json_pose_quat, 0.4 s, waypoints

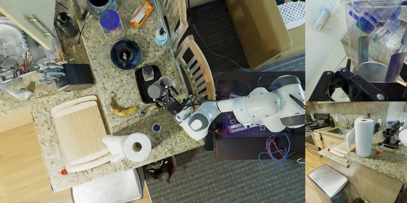R 595 -101 204, 69 -72 1, 58 54 -61, 82. Camera 620 136 1557, 0 -12 -99, -100 -1 1
{"arm": {"position": [0.595, -0.101, 0.204], "rotation": [0.528, 0.052, 0.700, -0.477], "gripper": 0.082}}

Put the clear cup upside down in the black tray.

{"arm": {"position": [0.619, -0.118, 0.171], "rotation": [0.618, 0.178, 0.677, -0.358], "gripper": 0.042}}
